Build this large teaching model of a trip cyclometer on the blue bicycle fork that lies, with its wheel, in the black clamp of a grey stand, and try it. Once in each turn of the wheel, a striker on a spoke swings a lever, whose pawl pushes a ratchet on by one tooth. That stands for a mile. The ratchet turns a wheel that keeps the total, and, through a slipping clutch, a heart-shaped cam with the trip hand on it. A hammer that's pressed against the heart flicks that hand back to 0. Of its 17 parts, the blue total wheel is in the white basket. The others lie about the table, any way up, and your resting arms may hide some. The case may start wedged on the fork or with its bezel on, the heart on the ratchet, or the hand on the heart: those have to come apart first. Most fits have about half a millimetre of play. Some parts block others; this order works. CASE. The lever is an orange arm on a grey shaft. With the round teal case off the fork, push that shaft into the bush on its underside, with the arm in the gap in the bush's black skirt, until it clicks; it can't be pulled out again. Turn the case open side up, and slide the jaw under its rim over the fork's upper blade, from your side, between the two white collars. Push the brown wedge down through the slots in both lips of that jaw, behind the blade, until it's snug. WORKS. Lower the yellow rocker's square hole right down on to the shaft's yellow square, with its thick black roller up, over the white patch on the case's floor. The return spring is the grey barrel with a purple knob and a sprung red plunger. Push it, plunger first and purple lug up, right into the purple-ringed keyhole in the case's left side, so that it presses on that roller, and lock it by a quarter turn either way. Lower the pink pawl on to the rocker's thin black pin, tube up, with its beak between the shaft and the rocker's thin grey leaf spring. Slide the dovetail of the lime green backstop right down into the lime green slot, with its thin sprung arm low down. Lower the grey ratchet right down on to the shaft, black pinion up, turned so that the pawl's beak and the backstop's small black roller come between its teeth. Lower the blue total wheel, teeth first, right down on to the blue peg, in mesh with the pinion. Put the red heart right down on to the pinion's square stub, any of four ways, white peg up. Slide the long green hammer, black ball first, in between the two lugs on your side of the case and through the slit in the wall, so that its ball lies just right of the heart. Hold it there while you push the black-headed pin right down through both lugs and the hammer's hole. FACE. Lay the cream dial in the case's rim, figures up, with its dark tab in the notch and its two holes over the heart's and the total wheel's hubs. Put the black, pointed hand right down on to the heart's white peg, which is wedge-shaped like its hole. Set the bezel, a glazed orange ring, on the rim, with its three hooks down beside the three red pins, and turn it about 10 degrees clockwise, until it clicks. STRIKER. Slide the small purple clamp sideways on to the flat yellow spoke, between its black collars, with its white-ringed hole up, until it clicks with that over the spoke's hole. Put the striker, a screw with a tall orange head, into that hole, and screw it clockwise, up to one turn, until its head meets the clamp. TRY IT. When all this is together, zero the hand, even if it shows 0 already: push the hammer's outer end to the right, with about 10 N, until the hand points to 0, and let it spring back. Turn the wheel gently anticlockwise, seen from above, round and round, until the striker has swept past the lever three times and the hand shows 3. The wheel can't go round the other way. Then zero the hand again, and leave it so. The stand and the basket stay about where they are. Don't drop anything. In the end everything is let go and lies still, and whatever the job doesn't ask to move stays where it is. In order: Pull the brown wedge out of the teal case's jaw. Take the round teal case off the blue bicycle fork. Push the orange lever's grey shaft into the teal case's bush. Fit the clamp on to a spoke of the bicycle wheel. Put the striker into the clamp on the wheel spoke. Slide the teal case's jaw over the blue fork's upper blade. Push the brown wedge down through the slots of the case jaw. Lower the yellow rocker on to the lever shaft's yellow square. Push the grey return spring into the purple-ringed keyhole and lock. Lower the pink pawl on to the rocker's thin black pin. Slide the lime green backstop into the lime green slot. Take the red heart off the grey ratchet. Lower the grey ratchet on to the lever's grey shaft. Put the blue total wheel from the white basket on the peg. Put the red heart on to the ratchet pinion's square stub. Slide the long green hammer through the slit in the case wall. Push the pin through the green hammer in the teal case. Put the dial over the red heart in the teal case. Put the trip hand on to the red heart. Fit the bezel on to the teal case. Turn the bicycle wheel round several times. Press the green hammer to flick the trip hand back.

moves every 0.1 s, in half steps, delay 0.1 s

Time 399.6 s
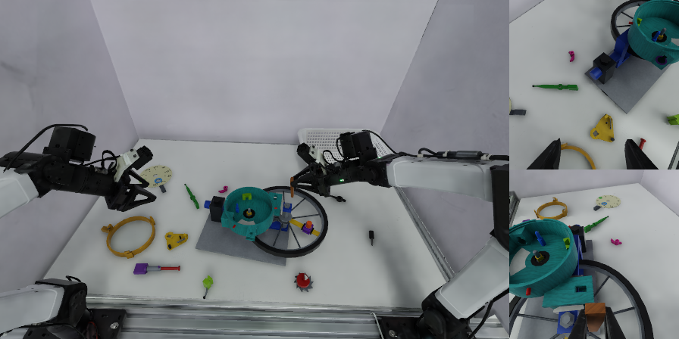C541 R528623376414547521525503597015 L436616361561568541556501417048

R441444493516488525490
R451446494518490522490
R461454496518490520490
R469462497517490517490
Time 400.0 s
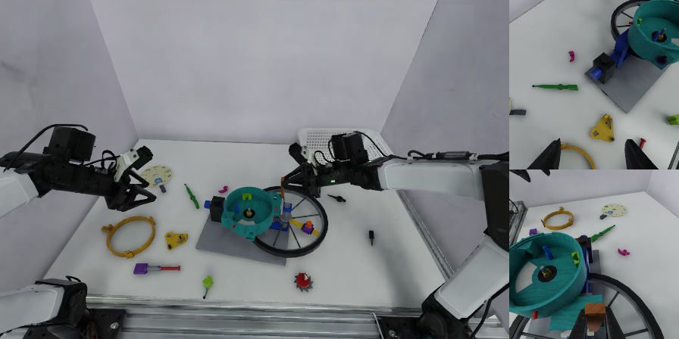C541 R522622375411543519523504597015 L436616361561568541556501417048

R477472500518492515490
R479478499516492515490
R481480495516492515490
R481484493514492514490
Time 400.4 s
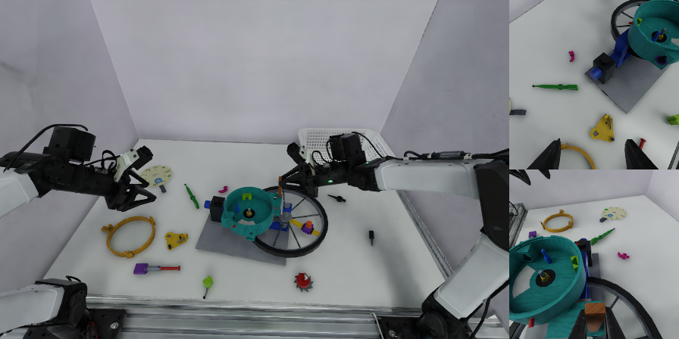C541 R521622376411541519522503597015 L436616361561568541556501417048

R483486489514492514490
R483484489513492511490
R483484487511490511490
R484484485511490511490
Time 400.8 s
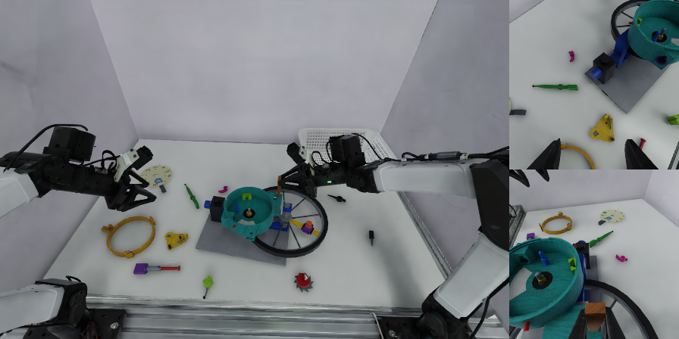C541 R520622376410539520523502597015 L436616361561568541556501417048

R486484486511490511490
R486484486509490510490
R486484486510492508490
R489484489508492507490
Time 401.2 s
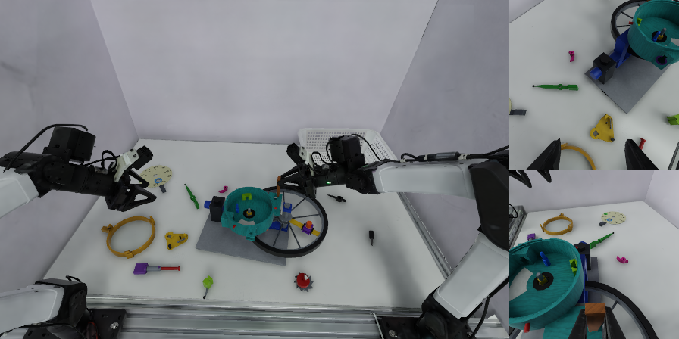C541 R519622376409538519521501598015 L436616361561568541556501417048

R493486495507496505490
R498486499507498505490
R501490503
R502494501
